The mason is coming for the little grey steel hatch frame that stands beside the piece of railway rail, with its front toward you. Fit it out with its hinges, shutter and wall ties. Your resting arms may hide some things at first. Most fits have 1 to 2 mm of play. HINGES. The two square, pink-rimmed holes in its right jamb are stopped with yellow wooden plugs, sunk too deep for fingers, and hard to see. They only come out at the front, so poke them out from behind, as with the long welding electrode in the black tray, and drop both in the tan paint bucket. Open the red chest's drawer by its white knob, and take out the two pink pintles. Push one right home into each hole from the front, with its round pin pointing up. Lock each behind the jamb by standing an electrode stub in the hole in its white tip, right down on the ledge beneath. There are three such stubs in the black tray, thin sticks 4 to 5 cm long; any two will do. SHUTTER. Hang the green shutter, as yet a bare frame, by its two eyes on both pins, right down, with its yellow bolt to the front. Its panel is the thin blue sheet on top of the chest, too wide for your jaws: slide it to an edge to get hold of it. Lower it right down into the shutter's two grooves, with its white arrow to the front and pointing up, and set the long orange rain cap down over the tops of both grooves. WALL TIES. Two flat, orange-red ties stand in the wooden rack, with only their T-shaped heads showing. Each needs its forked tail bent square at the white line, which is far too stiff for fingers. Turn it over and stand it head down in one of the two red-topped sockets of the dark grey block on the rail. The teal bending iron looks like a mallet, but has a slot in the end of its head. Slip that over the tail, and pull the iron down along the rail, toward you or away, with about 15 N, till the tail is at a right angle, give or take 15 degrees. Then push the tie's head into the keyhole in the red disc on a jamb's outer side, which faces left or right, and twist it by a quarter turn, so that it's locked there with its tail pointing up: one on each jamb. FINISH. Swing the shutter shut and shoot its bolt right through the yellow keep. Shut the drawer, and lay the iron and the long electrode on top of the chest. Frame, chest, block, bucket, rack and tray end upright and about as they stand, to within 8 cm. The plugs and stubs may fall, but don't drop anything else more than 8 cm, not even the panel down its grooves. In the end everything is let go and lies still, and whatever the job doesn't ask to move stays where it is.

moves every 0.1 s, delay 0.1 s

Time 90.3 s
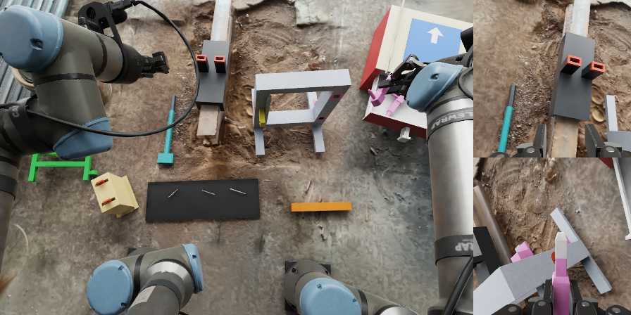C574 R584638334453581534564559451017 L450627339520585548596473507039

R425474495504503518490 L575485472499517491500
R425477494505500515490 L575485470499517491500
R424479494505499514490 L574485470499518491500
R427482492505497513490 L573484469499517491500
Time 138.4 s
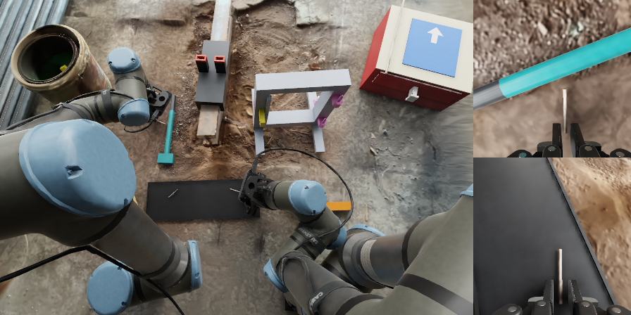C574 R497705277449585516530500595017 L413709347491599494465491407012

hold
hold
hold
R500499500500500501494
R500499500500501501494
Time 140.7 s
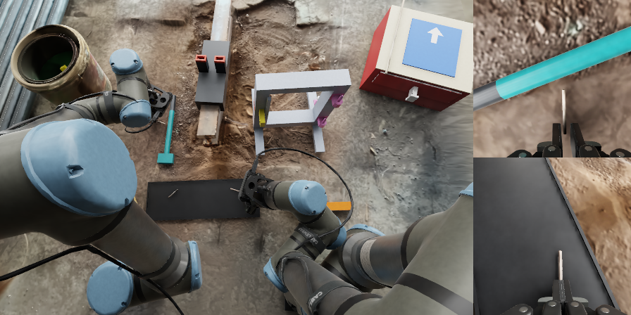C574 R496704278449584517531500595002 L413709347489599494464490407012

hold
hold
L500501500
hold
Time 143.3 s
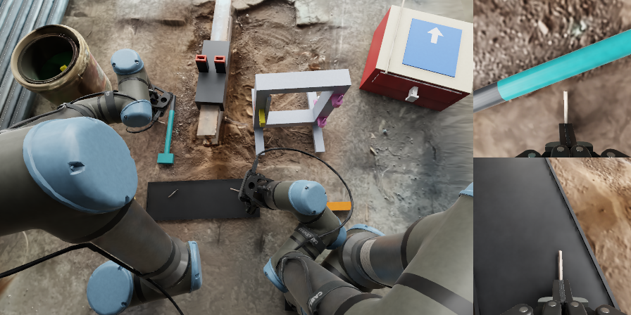C574 R496704278449584517531500595002 L413710347489599494465490407000

hold
hold
hold
L500502499500499500514
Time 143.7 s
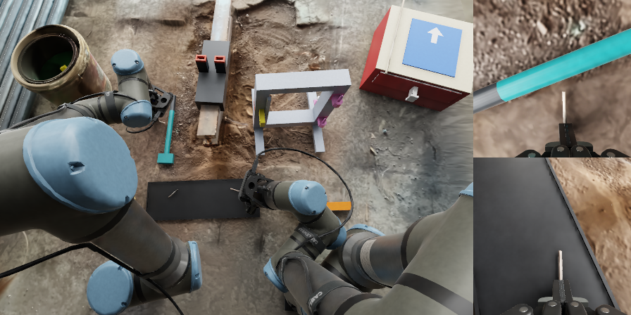C574 R496704278449584517531500595002 L413710347489599494464490407000

L500502499500499500511
L500502499500499500510
hold
hold
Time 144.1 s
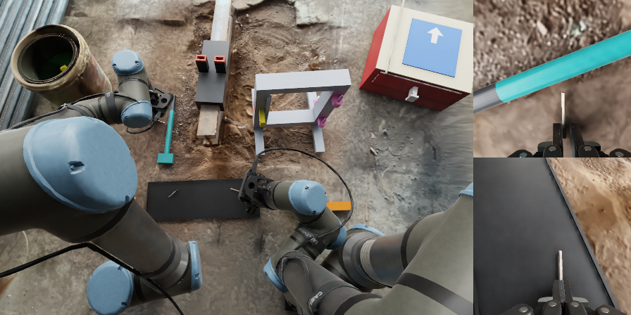C574 R496704278449584517531500595002 L413711347489599494465490407011

hold
L499500499500500500489
L499500499500500500489
L500500499500500500490
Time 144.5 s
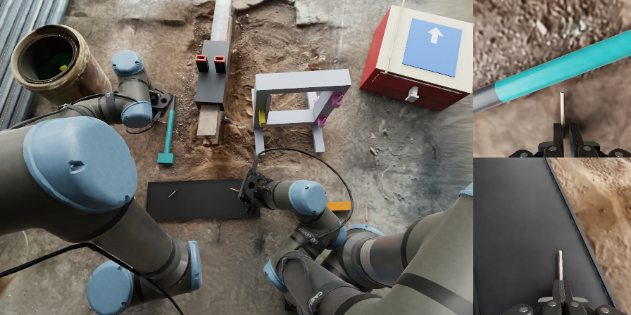C574 R496704278449584517531500595002 L413711347489599494465490407006

hold
hold
hold
R500490499 L500489500
R500480499 L500479500
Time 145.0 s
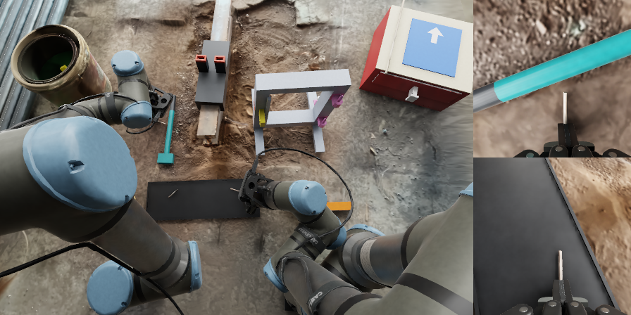C574 R497704278449585516531500595002 L413711347489599493465490407002

R496465507497500502498 L500471501
R492459515494501505498 L500471501
R485447530490501508498 L500481501
R481443538488501509498 L500491501
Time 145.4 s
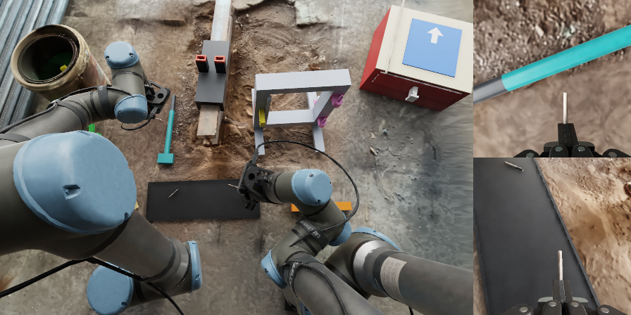C574 R495693281447584512531506595002 L413702347490599493465490407002

R478439547487500509498
R478441549487500508498
R479443551488499507498
R480444553488499507498
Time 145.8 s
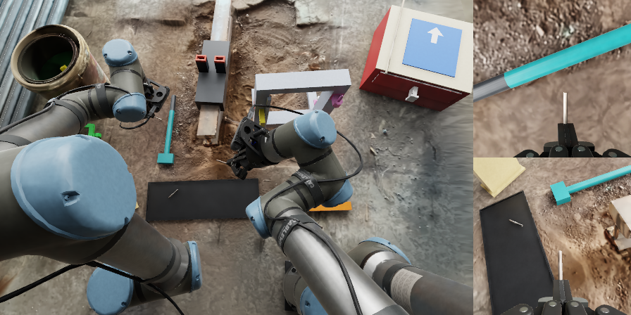C574 R487671297438579499530525592002 L413701347489599493465490407002

R483447555488499505498
R484448557487500504498
R490455561488500501498
R495460565488501498498
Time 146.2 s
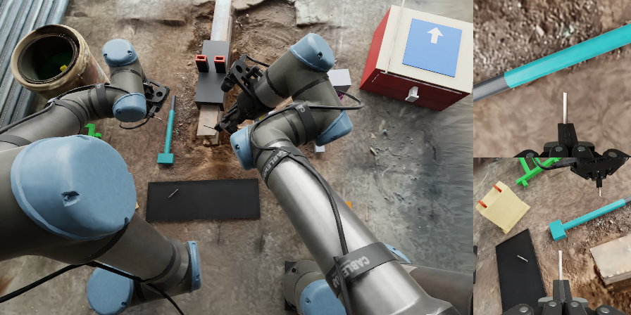C574 R481652317434574486527541587002 L413701347489599493465490407002

R511477567487505492498
R523489566485508488498
R542506560481514484498
R551513555477518483498
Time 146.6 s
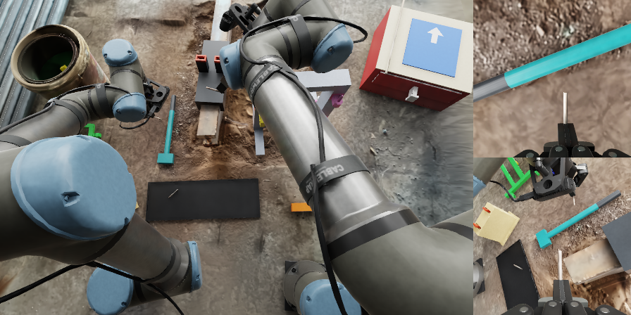C574 R485644340441577477538552576002 L413701347489599494465490407002

R562521545474522481498
R565523539473522480498
R570525528471522479498
R572525522470521478498
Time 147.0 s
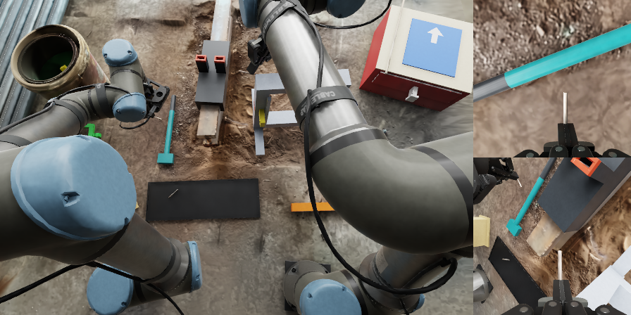C574 R507651356453581465568559543002 L413701347489599494465490407002

R574526515470520477498
R574526513470518476498
R575527509471517476498
R575526508472516476498
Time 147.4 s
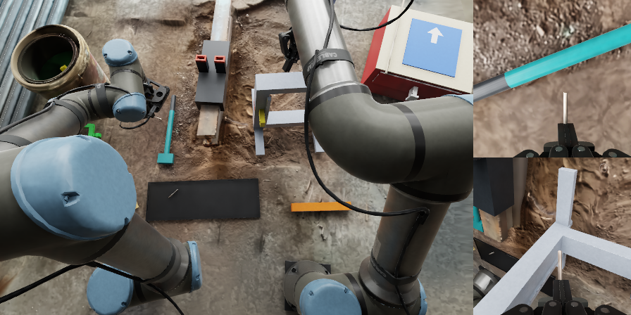C574 R534660362465576445590544503002 L413701347489599494465490407002

R571525499473515477498
R566523492472514477498
R545520482475510483498
R527517478479507488498
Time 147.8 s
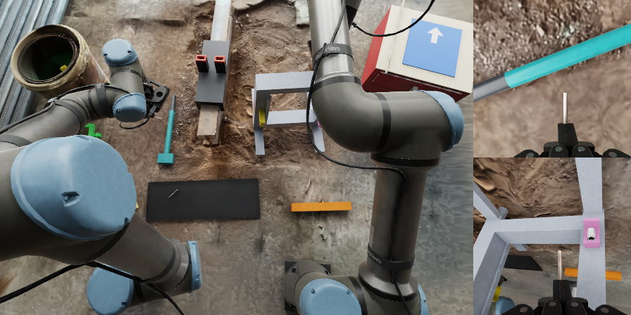C574 R558669361474562426596512476002 L413701347489599494465490407002

R508516479489503495498
R502516483495502498498
R498510491
R498502497
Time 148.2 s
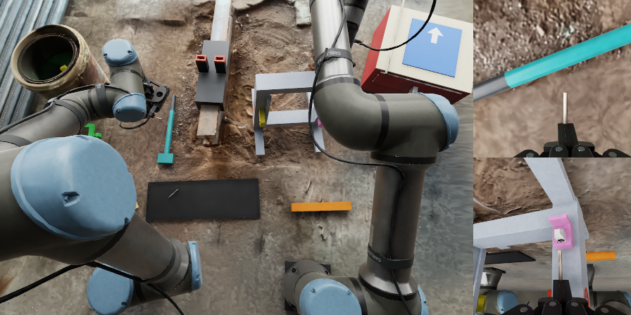C574 R563675354474552419595501470002 L413701347489599494465490407002

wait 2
R500502501
R501505501501500499498
R501506501
R501505500
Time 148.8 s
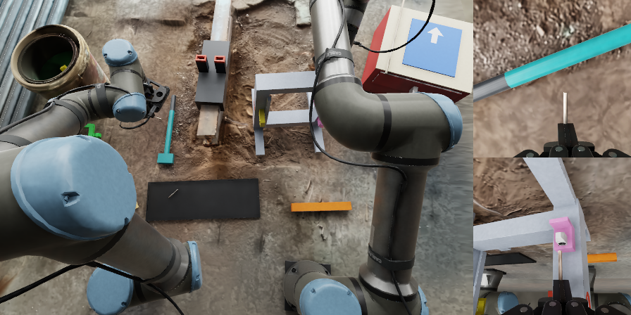C574 R562676354474553419595501470002 L413701347489599494465490407002

R500502500
R500503499
R500503499
R500503499
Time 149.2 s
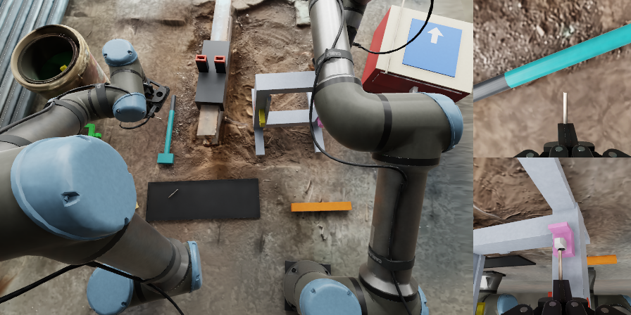C574 R562677354474553419595500470002 L413701347489599494465490407002

R500504500
R500505500
R501507500
R501510500
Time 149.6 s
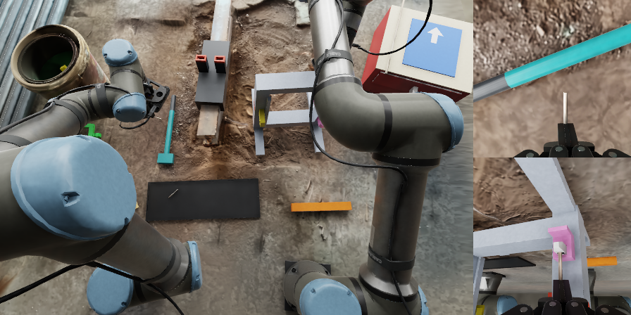C574 R562679354474553419595500470002 L413701347489599494465490407002

R500510500
R500510500
R500507500
R500505500
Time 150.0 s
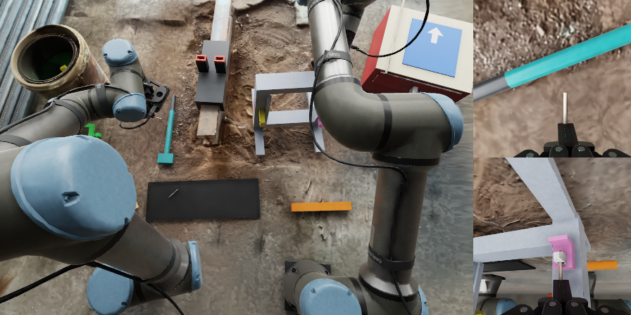C574 R562681354474553419595500470002 L413701347489599494465490407002

R500502500
hold
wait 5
R501500500500500500514 L510493502500502498497
R501500500500500500511 L520486504500504495497
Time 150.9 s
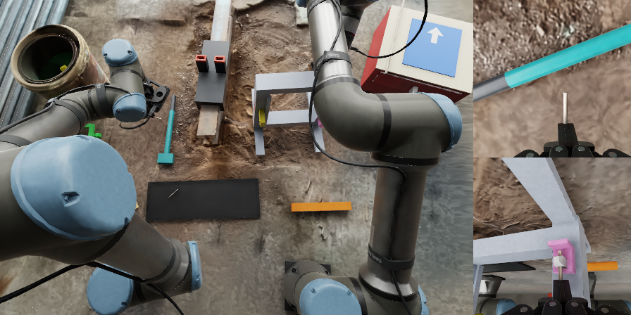C574 R562682354474553419595500470002 L413701347490599494465490407002

R502492505500500500511 L541472508500508491497
R503484510 L553464510500510488497
R500471518507503503500 L565457512501512486497
R497465522513506506500 L566456512501512485497
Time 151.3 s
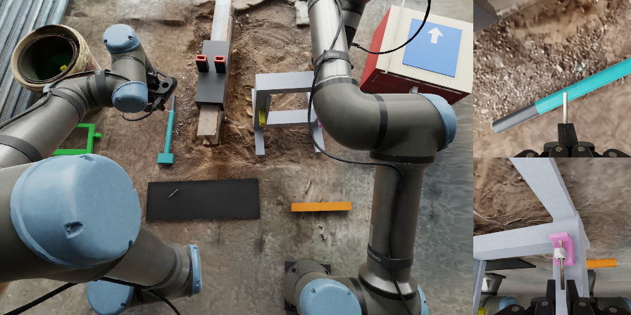C574 R563678357474554420595501470013 L428691350501600494455495411002

R485461524519510511500 L568455512502513485497
R477460524521511513500 L567454513502512485497
R470459515521511515500 L567454512503511485497
R470457509520510515500 L567454512504511485497
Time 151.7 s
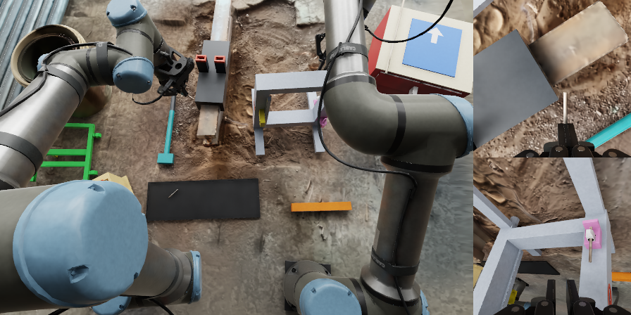C574 R557665365458565437590521461013 L453674355519598495442507419002

R471455501519509515500 L568454512504511485497
R472454499518509515500 L567455512505511485497
R473454496519508515500 L567454512505511485497
R473453495520507515500 L567456511505511485497
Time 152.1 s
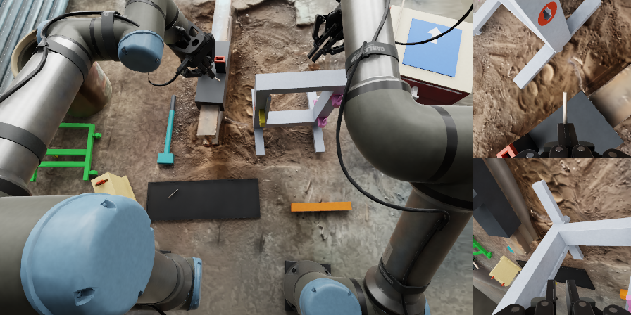C574 R546650366439568459579546459013 L477657360537593497434524428002

R474453493521505515500 L567455512505511485497
R474452493521505515500 L567455511506511484497
R474454491521504515500 L564456510507511485497
R474455490521503514500 L561458509507511485497
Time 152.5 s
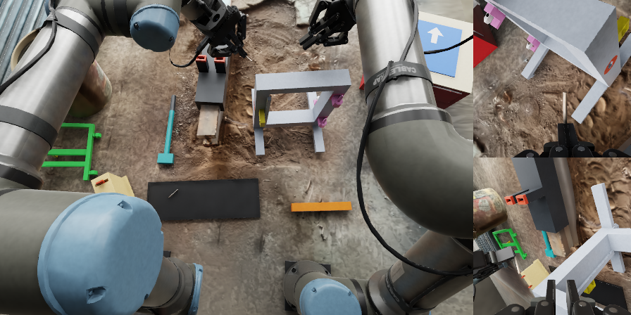C574 R536633364424562481565570469013 L502640364554584498431542441002

R479464491517501511500 L546468508505508489497
R482472492513500509500 L534477506504506492497
R490486495507500505500 L516491503502503497497
R495493497503500502500 L507497501
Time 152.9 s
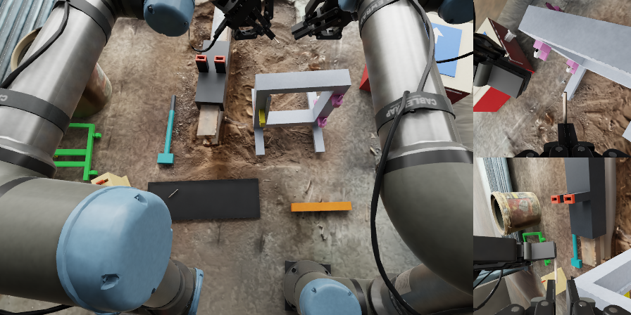C574 R529621361416554494554583483013 L517628367564577498432555451002

hold
L500502500
hold
hold
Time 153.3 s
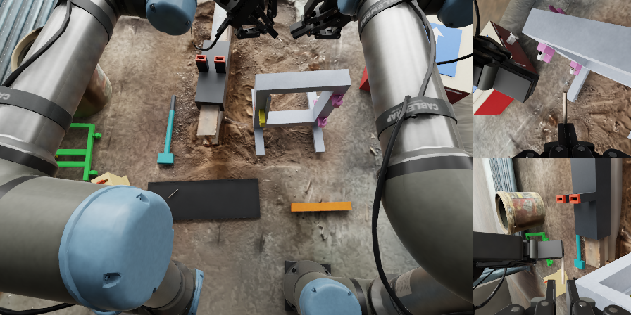C574 R528621361415553494553583485013 L518628367564576498432556452002

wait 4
R496504500
R493509499
R488512499
R487511499
R487509499
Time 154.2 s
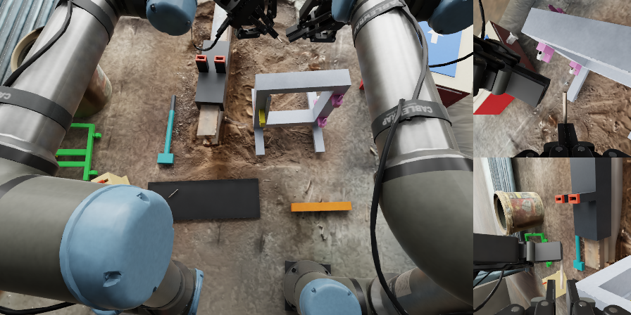C574 R526623360415553494553583485013 L518628367564577498432555452002

R488508499
R493505499
R496502500
R500500500500500500487
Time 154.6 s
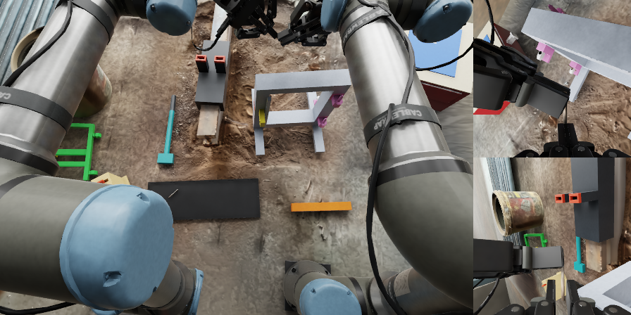C574 R522626360415553494553583485013 L518628367564577498432555452002

R501499500500501500487
R501500500500500500488
hold
hold
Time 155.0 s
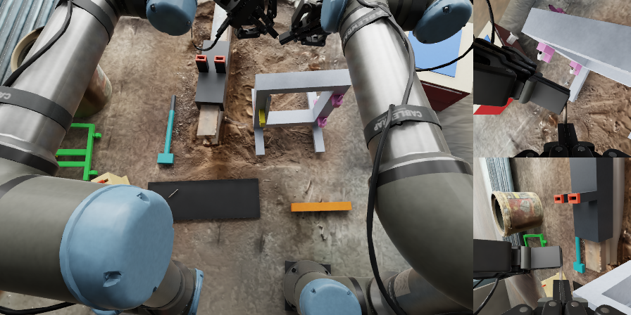C574 R522626360416553495554583484002 L519628367564576498432556452002

hold
hold
L499500500500500500518
R500498501 L499500500500500500518
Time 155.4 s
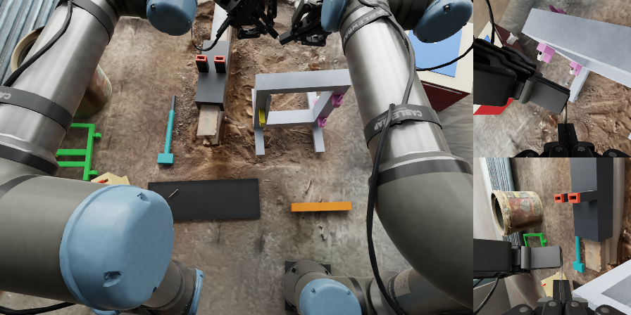C574 R522626360416553494554583485002 L519628367564576498432556452002

L493493501500500500518
L487486501500500500506
L483480501
L485479500
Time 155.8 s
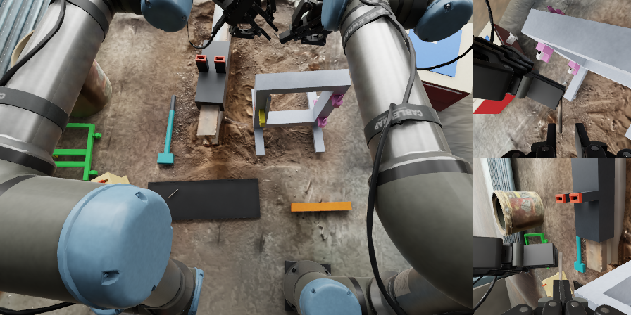C574 R522625360416553494553583485002 L516626367564577497432555451020

R508502500495502499498 L491485501
R515503500490504498498 L496492501
R530507500479506496498 L499497500
R539509499471508495498 L499498500
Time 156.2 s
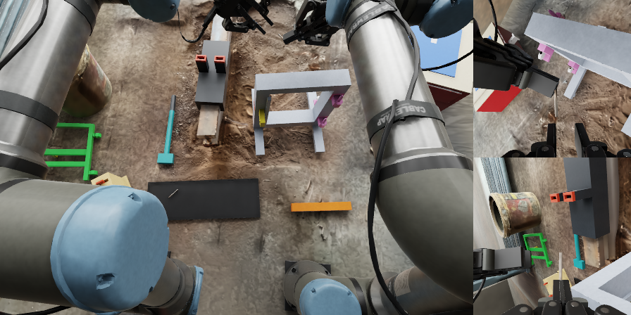C574 R526626360416554492554581476002 L513622367564577497432555451020

R550512499464509493498 L499498500
R554512498462510492498 L500498500
R560512497460508491498 L500498500
R562512496460508491498
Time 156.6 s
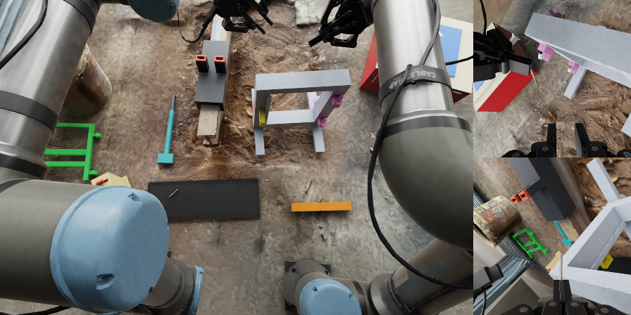C574 R543630360419555477555557439002 L513622367564576497432555452020

R558513494461506492498
R551515492462505493498
R530518490469502495498
R512519488476500496498
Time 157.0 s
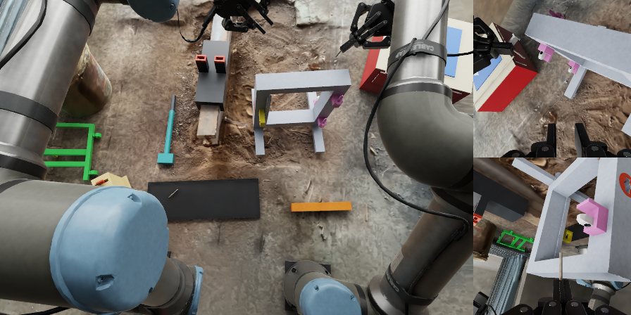C574 R563635358422547458554515417002 L513621367564576497432555452020

R495518488488499498498
R490516490495500499498
R492510494
R496502497
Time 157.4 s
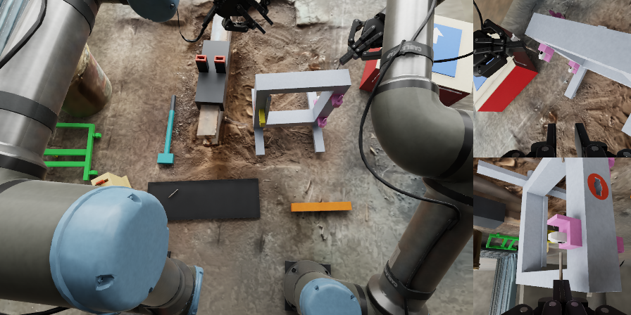C574 R563641354423541451554501416002 L513621367564576498432556452020

hold
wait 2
R499501500498500501498
R499504500497500502498
R499506500
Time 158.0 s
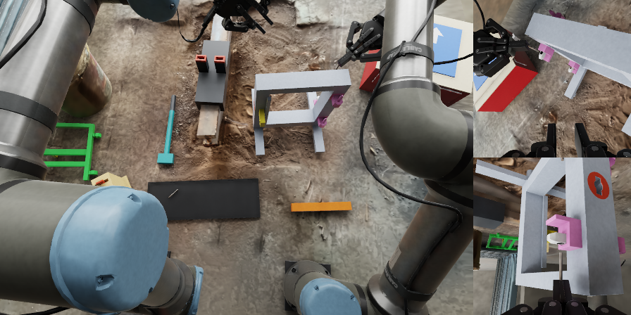C574 R562642353423540451554500416002 L513621367564576498432556452020

R500506499
R500505499
R500503499
R501503500
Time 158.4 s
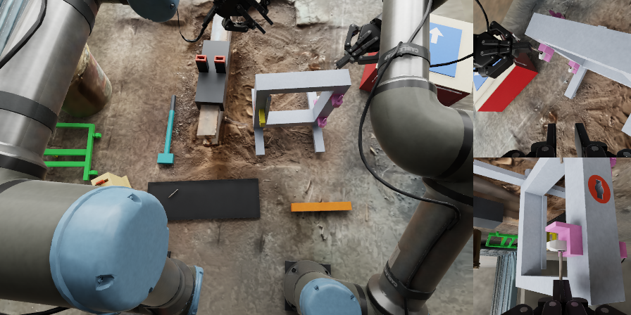C574 R562644353422539450554499416002 L513621367564576498432556452020

R501504500
R501507500
R500510500
R500511500
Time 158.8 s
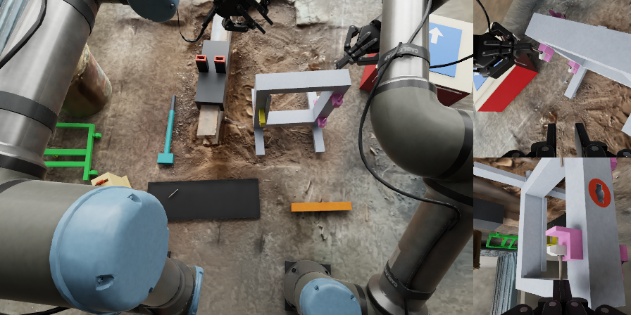C574 R562645353422539450554499416002 L513621367564576498432556452020

R500510500
R500507499
R500504499
hold
